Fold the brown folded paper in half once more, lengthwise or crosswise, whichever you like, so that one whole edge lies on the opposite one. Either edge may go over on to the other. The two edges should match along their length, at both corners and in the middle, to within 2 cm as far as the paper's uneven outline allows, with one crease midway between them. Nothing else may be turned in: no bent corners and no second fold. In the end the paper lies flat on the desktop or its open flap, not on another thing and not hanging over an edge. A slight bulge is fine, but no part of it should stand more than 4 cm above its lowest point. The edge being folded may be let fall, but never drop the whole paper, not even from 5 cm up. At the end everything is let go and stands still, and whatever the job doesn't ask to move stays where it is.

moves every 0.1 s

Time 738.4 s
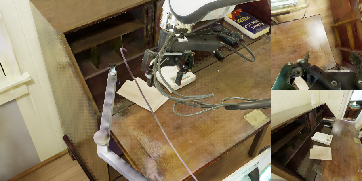C546 R523667412486594470408476469088e626566368

R499505511502498500483
R498510521503495499483
R496517534505492498471
R495521543506490498482
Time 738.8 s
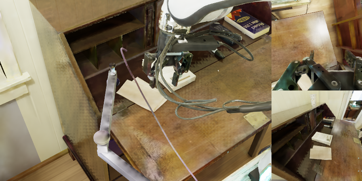C546 R523670417487595473409478464067e624565371

R492522549506489498484
R492516539504492498493
R491517539504492498483
R491518541505491498483
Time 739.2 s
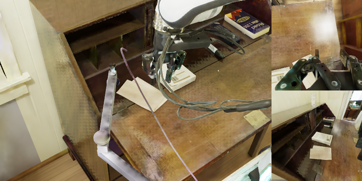C546 R522676428491597477412482456046e617564378

R491521545506489498487
R492516536505491498500
R492519537505491498484
R492521539505490498484
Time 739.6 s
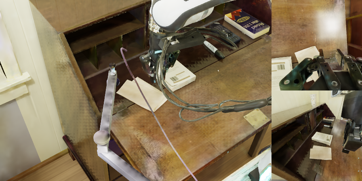C546 R521682438495598482416486447029e610565385

R492525543506489498488
R493520535504492498500
R493523535504492498500
R492525537505491498500
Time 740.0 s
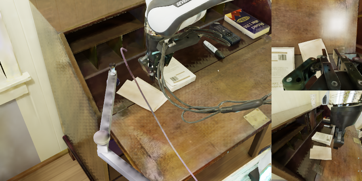C546 R520689447498599487421490440022e604566392

R492528541507489498500
R493523533505491499500
R493526533505491499500
R493529534505491498500
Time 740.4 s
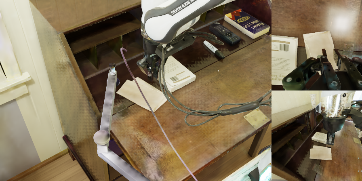C546 R518697455500600493426495433022e599569400

R494531536506490498500
R494527530505492498500
R494525526504492499500
R494522523504493499500
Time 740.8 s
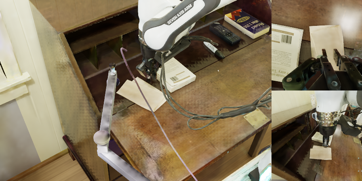C546 R518705462502600497431499428022e594572406

R495519521504493499500
R496516519503494499500
R496514517503495499500
R496511515503496499500
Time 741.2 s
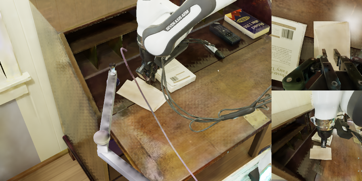C546 R517711466503600501435502424022e591574410

R496509514503496499500
R496508513502497499500
R496508512502497499500
R497508512502497500500
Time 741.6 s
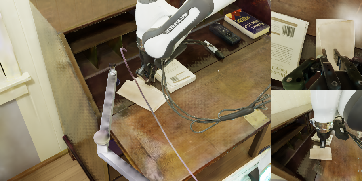C546 R517714468503600502437504423022e590576412

R497506511502497500500
R497503509
R497501508
R497499507
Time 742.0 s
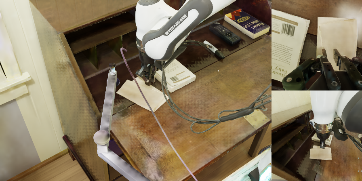C546 R517715469503600503438504422022e589576413

R498499507
R498499506
R498499505
R498500503
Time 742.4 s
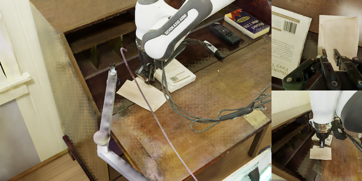C546 R516715470503600504439505421022e589577413

hold
hold
hold
hold
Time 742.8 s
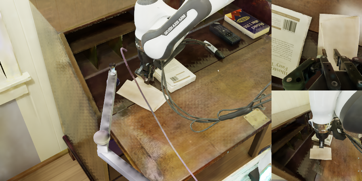C546 R516715470503600504439505421022e588577414

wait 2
R500502503
R499504505
R498508511499500501500
R496512515
R496511513
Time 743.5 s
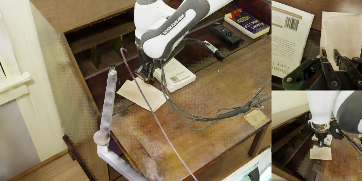C546 R516716473503600504439505421022e587578415

R495513513498501502500
R494513512497501502500
R494512511497501502500
R495509508498501503500
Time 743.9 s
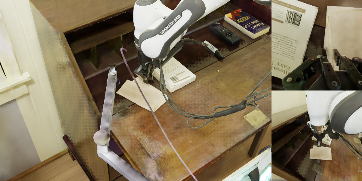C546 R515720476503600503439504421022e585581418

R495509505498501503500
R496508503498501503500
R496508503497501503500
R496509504497501503500
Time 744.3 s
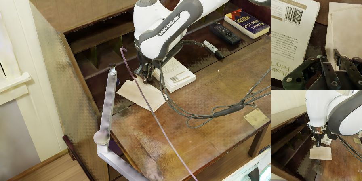C546 R515722478503600502439503420022e584582420

R496509504497501503500
R496507503498501503500
R496505501498501502500
R496502499498501502500
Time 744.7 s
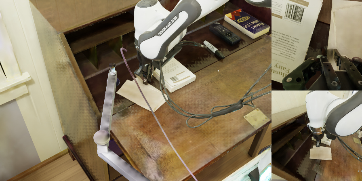C546 R515724479502600501440502420022e584584422

R496500499499501502500
R497500498
R497500498
R497500498
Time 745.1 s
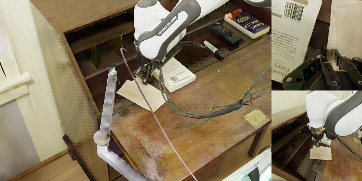C546 R514724479501600501439502421022e584584422

R498500498
hold
hold
hold
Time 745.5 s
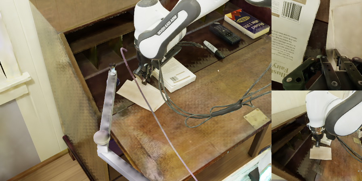C546 R513724479500600500439500421022e584584422

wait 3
R501503500
R501506500
R502507500
R502506500
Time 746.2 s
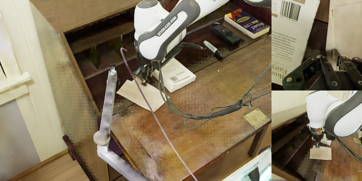C546 R513726478500600500439500421022e584584423

R502505501
R502504501
R502504501
R502504501
R502505501
R502506501
R502507501
R500500500
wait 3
R500497500
R500494500
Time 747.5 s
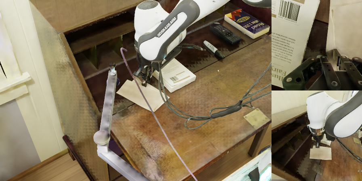C546 R513726478500600500439500421022e583585423

R500494500500500500478
R500494500500500500478
R501495500500500500482
R501497499500500500491
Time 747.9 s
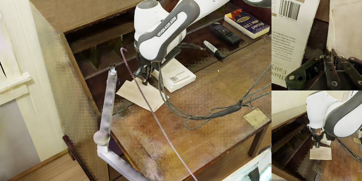C546 R513726479500600500439500421009e583585423

R501497499500500500491
R501497499500500500491
R501497499
R501497499
R502497499
R502498499
R502499499
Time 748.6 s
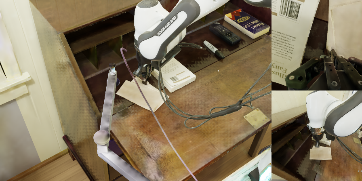C546 R513725479499600500439500421009e584584423

R503499498
R503500498
R502500499
hold
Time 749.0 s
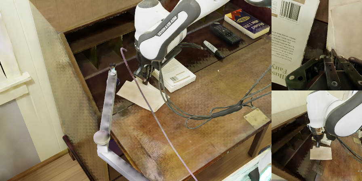C546 R513725478499600500439500421009e584584423

hold
hold
R499492498500501499491
R498484497500502498491
R495471494501502498491
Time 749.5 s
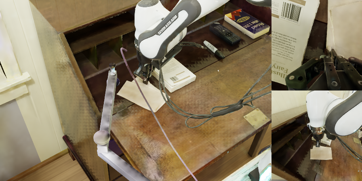C546 R514723478500600500439500421009e584583421

R491461491501502498491
R487454486502502498491
R485452483502502497491
R481458478503503497491
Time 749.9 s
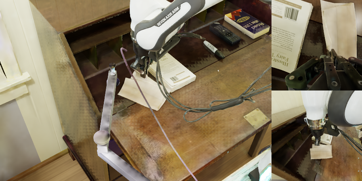C546 R511711474502600501439502421009e587578415

R477465475503503498491
R473480471503503498491
R471493469503502497491
R472511471503502497491
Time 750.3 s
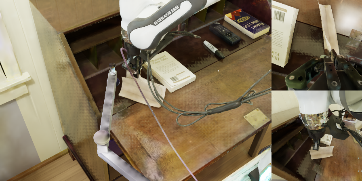C546 R503703464503600503439504421009e587576410

R474524476503502497491
R481524487503502497491
R484530494503502498491
R484531499504502499491
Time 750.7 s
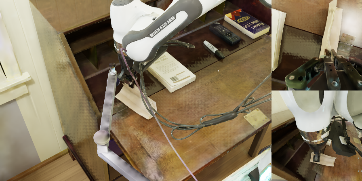C546 R500708457506600504439507421009e584577409

R482531501504502500491
R483525502503501500491
R483522503503501500491
R484520505503501500491
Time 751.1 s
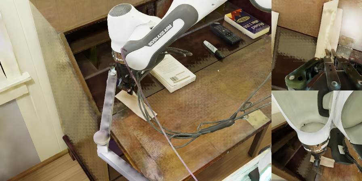C546 R499714454507600504439508421009e581579411

R484519506504502500491
R485519506504502501491
R485517506504502501491
R486517506503501501491
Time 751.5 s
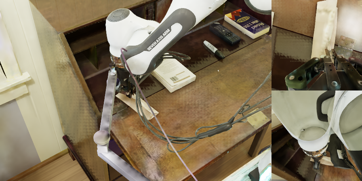C546 R498717453508600505438508422009e579581412

R486516506503501500491
R486516506503501500491
R486515507504501501491
R486512507504501501491
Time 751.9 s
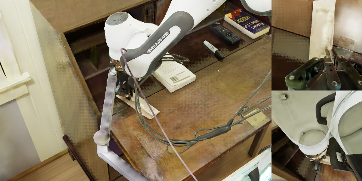C546 R497720453508600505439509421009e578582412

R487510508503501501491
R488508508503501501491
R488508508503501501491
R489508508503501501491
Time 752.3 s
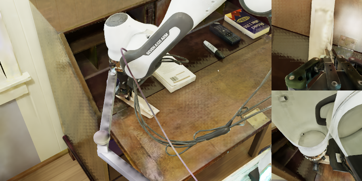C546 R496720453508600506439510422009e577583412

R490508506
R493506504
R496504503
R498501502
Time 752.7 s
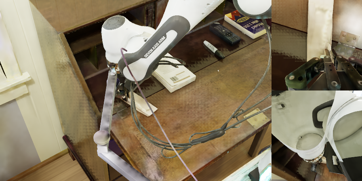C546 R494723455507599508438510422009e575584413

hold
R501497500
R502497499
R502498498
R502498498
R502498498
R502498499
R502498499
R502498499
R502498499
R503498499
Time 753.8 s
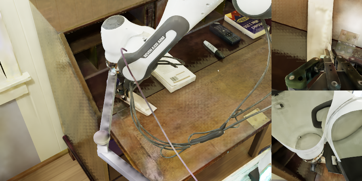C546 R494722455507599508438510422009e575585414

R503499499
R503499498
R503500498
R502500499
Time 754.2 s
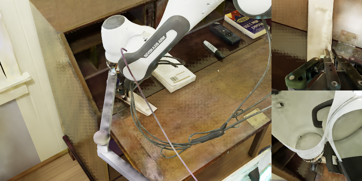C546 R494722455507599508438511422009e575584413

hold
hold
hold
R500500500500500500514
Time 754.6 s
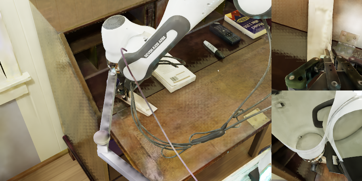C546 R494722455507599508438511422009e575584413

R500500500500500500513
R500500500500500500513
R500500500500500500510
hold
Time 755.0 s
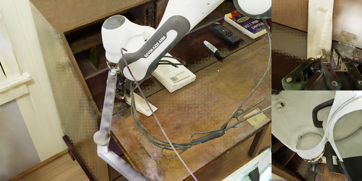C546 R494722455507599508438511422023e575584413

hold
hold
hold
hold
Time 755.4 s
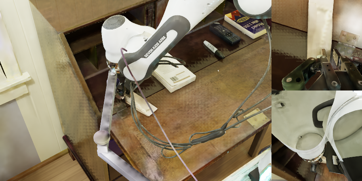C546 R494722455507599508438511422023e575584413

hold
hold
R500490500500500500513
R500480500500501500513
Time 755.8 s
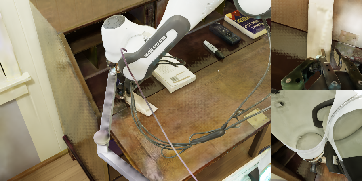C546 R494721455507599508438511422031e576584413

R502461501497501502536
R504445501495500503526
R507434501492500505540
R509430502491499506540
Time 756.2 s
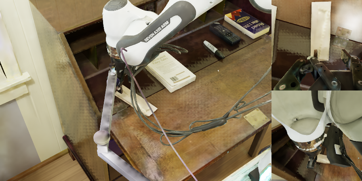C546 R494707456504600504436506423061e582579410

R508450500493499505532
R506473498495498503522
R504493495497498501512
R501503494497498501500
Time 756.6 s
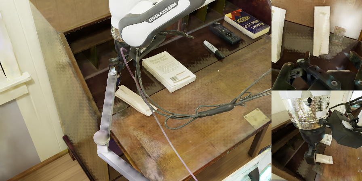C546 R496696457501600502436502423088e588574406

R499505495497498501500
R498504497497499501500
R497502500
R497501501
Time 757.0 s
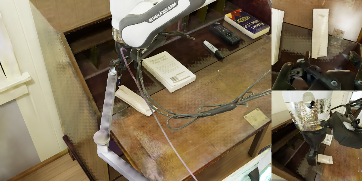C546 R497697456501600500437500422088e588574406

R497501501
R497502501
R496502501
R496501501
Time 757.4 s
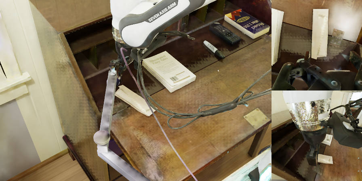C546 R497697455501600499437500422088e588574406

R496500502
R497499502
R497499502
hold
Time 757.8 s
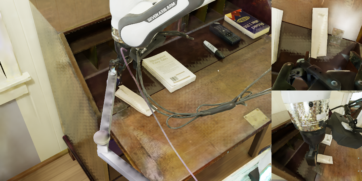C546 R496697456501600499437500422088e588574407

hold
hold
hold
hold
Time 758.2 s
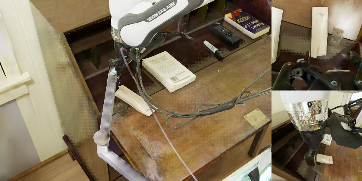C546 R496697456500600499437499422088e588575407

hold
hold
hold
hold
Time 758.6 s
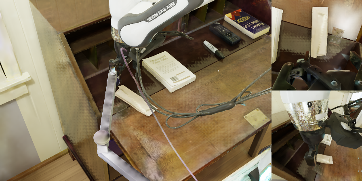C546 R496697456500600499437499422088e588575407

hold
hold
hold
hold
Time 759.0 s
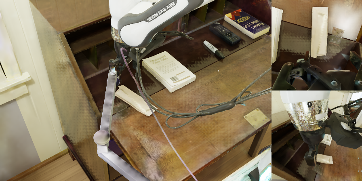C546 R496697456500600499437499422088e588575407

done
